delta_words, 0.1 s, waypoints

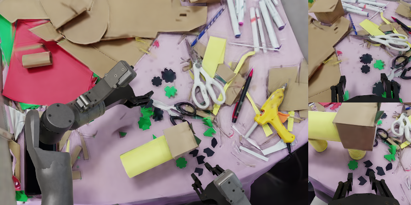R 113 985 49, -50 57 65, 79 0 61, 34. L -36 965 266, 65 57 51, 62 0 -79, 72. Camera 1039, 0 98 22, 100 0 0

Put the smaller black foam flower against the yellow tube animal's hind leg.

R right 0 tipaway 0 close 1 L right 10 down 11 away 4 tipaway 0 close 34
